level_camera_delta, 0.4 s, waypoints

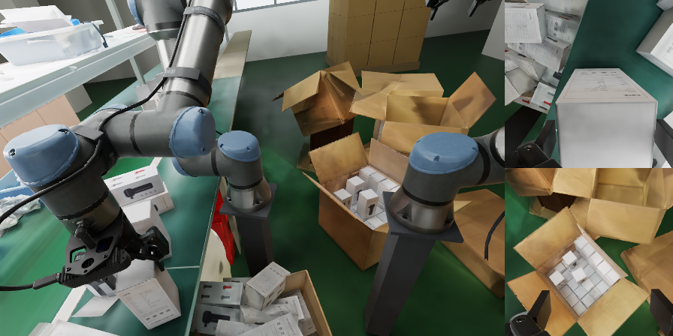R 555 138 825, 13 86 49, 96 1 -27, 88. L -285 431 265, 0 100 0, -94 0 -35, 87. Camera 1314, -8 59 81, 99 13 0

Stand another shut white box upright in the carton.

L501503500500500500488
